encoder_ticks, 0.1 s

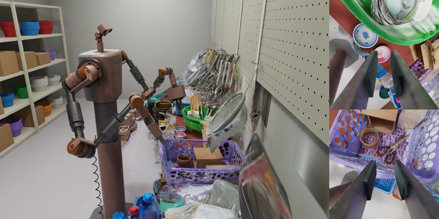R joints 124 -48 -97 -112 55 104 4, 445 -403 214, 46 18 -87, 38 -93 0, 26. L joints -122 -89 132 -110 -22 108 -112, 516 163 206, 29 -25 -92, 79 -48 38, 16. Camera 573 -1559 819, -10 93 -34, 99 10 0
3464,1498,943,769,2675,3231,2093,26,665,1039,3555,796,1793,3278,777,16

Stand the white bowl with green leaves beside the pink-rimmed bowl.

3464,1498,943,769,2675,3231,2093,26,623,1064,3466,866,1722,3279,815,16
